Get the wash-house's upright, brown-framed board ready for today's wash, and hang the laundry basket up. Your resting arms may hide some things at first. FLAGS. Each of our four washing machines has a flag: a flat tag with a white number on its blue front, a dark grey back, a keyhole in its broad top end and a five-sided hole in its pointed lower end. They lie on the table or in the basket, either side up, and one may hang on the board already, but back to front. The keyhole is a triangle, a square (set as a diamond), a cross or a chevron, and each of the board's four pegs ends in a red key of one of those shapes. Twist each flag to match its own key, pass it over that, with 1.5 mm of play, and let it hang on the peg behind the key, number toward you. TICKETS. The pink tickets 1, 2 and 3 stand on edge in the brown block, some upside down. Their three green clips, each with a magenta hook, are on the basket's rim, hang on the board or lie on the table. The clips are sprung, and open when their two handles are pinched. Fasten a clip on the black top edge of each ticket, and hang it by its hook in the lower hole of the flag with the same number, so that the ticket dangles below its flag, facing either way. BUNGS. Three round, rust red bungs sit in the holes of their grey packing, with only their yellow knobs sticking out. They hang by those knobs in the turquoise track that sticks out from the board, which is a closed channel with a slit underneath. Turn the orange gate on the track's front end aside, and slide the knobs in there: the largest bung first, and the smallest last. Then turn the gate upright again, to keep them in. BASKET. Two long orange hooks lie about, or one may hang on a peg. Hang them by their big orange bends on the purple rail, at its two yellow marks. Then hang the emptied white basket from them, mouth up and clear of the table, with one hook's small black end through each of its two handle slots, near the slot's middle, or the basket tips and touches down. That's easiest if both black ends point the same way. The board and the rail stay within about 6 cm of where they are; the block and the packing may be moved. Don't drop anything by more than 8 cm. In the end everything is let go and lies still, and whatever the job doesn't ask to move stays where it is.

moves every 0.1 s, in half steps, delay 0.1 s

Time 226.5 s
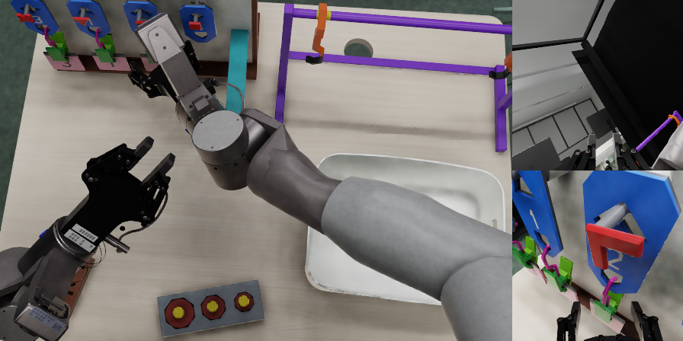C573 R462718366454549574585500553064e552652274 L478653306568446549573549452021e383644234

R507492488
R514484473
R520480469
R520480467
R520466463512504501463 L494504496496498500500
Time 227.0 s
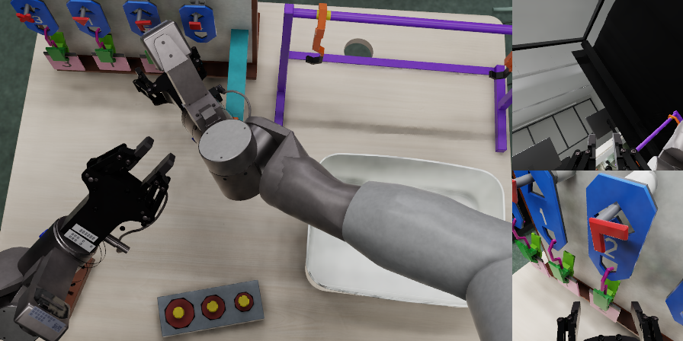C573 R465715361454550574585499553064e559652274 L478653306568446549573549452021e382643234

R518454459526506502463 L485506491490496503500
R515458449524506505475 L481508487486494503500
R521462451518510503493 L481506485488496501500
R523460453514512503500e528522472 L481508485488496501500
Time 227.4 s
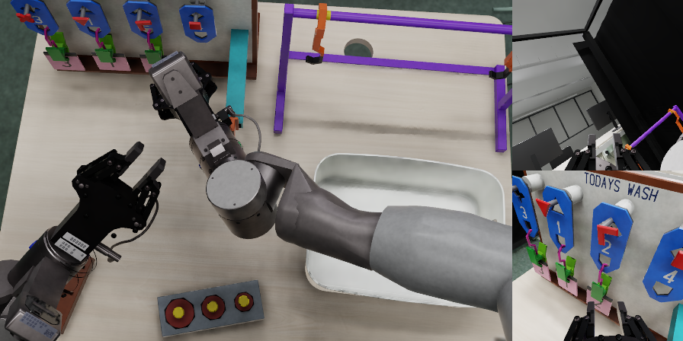C573 R470706354458536583588492547028e568655271 L475654304567450554574547452021e380639233

R523458453510512505500e526524470 L481508487488496503500
R531464454504516508500 L481508485488496503500
R533464454500518506500 L481508485488496501500
R533464454496520508500 L481508485486496501500
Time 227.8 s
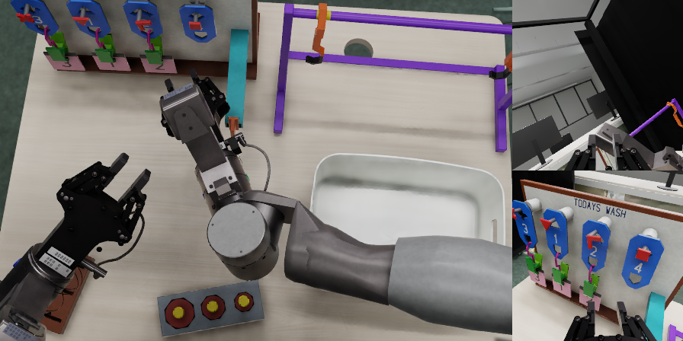C573 R476697345467529590593492537027e573658267 L471655302566455560575544450021e377634231

R533464454495522510500 L481508487486496501500
R535474452493524514500 L481508485488496503500
R533480450491526521500e494546438 L481508485488496503500
R523510451497526518500e481556421 L483508487486496501500
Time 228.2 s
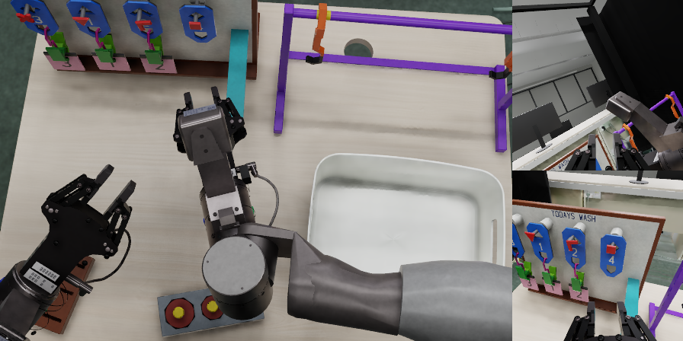C573 R484690336480529594598500521027e574662261 L467656299565461566576540449021e375628230

R517544451501526516500 L485506489486496501500
R514560459498518506500 L487506489488496503500
R512554471496512498500e474532439 L489506491490496503500
R511540481496510496500e474530437 L492504492492496500500
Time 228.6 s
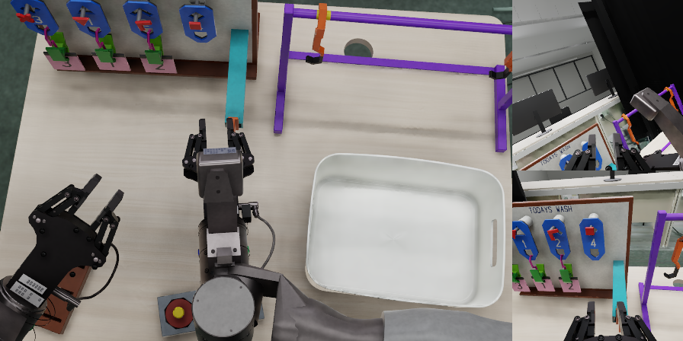C573 R488696329492527596600508506027e570670250 L464657297563467571577537448021e373622230

R507532486494508498500 L496502496
R508522492494506496500 L496502498496500500500
R510518493494506494500e482514461 L496504498494500500500
R510518491494506496500e479516451 L498504496
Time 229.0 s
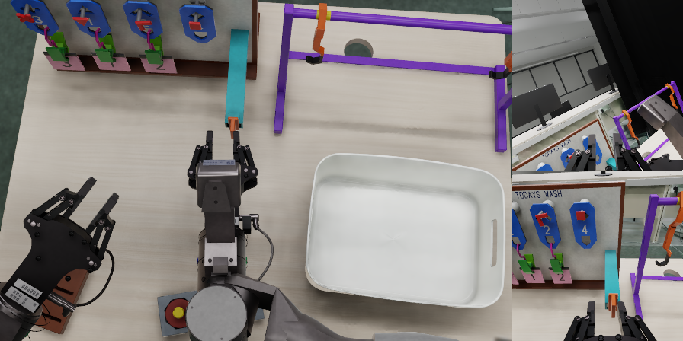C573 R490701327498530596600505501027e567673242 L463657297562470573578535448021e373620230

R509524489492508498500 L500502496496498500500e499496490
R506518494496506496500 L498502498
R502508496e494502496 Le500498494
R504508496498502498500e496502496 L500500498498500500500
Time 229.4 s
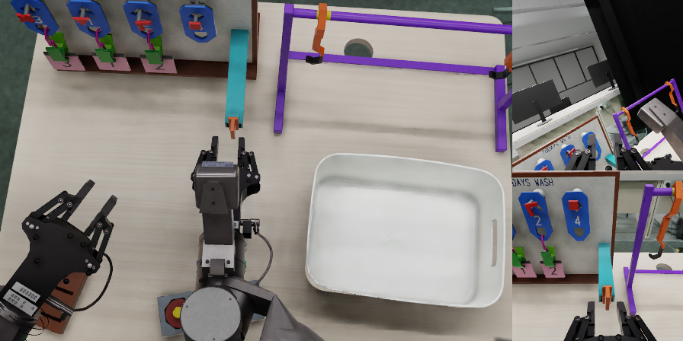C573 R492704326503532595600502497027e564675237 L462658296561472574578535448021e373619229

R504510496496502498500 L500500498
R506512496496504496500 L498502498496500500500
R504508496
R500504498
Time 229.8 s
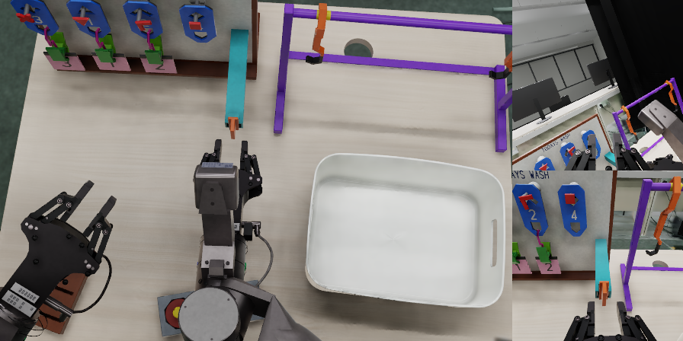C573 R493706325505534594600500495027e564675236 L462658296561473574578534448021e372618229

hold
hold
hold
hold
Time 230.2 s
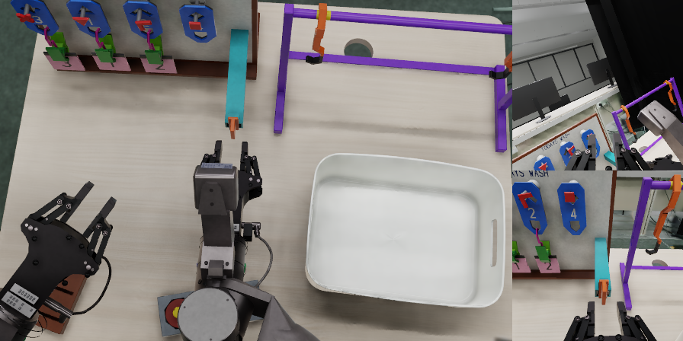C573 R493706325505534594600500495027e563675236 L462658296561473574578534448021e372618229

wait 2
R501504510
R501506522502500498500
R501502520e487504483
R499502518e485506475
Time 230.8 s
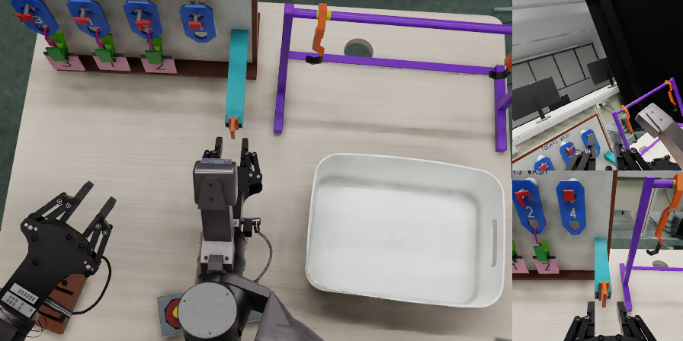C573 R493707327505533594600499495027e563675236 L462658296561473574578534448021e372618229

R501512512
R503508514
R501504514
R499502514e489502489
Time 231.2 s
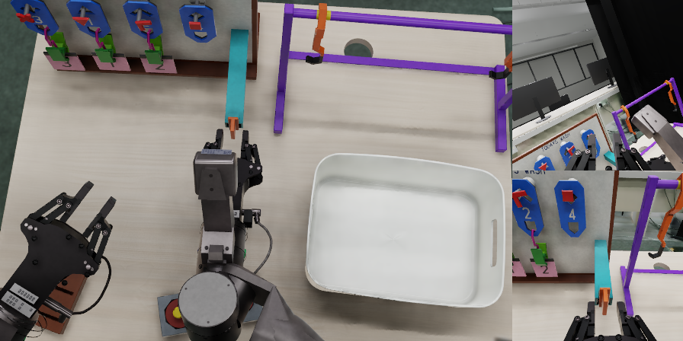C573 R493708330506534594600499494027e560676234 L462658296561473574578534448021e372618229

R499502514e487504485
R501508510
R502506508498500500473
R500502504500498500473
